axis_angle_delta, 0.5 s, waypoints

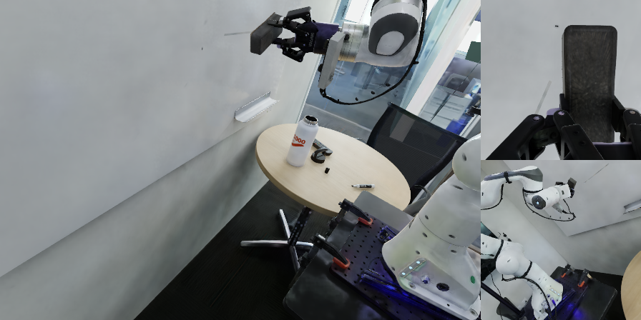R 565 -2 570, 92 37 -12, -5 40 91, 42. Camera 165 678 685, 42 -71 -56, -77 -61 19

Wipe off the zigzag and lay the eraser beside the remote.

position: 0.2 -0.1 0.0; rotation: 0.84 -0.21 0.50 0.1; gripper: 0.3
